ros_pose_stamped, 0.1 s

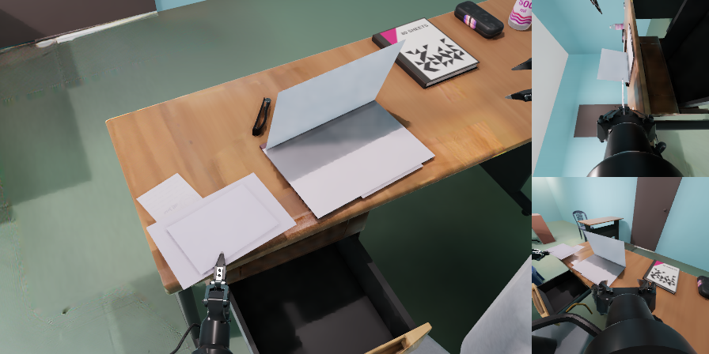R 303 -456 195, 76 29 -58, 37 -93 3, 88. L 471 175 58, 71 -71 0, 0 0 -100, 3. Camera 104 418 846, 44 -43 -79, -69 -72 0
right_pose: {position: {x: 0.3034, y: -0.4562, z: 0.1954}, orientation: {x: -0.872, y: -0.174, z: -0.452, w: 0.074}}
right_gripper: {position: 0.0878}
left_pose: {position: {x: 0.4709, y: 0.1751, z: 0.0585}, orientation: {x: -0.269, y: 0.655, z: -0.653, w: 0.271}}
left_gripper: {position: 0.0035}

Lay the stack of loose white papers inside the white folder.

left_pose: {position: {x: 0.4688, y: 0.1671, z: 0.0697}, orientation: {x: -0.266, y: 0.652, z: -0.657, w: 0.269}}
left_gripper: {position: 0.0000}
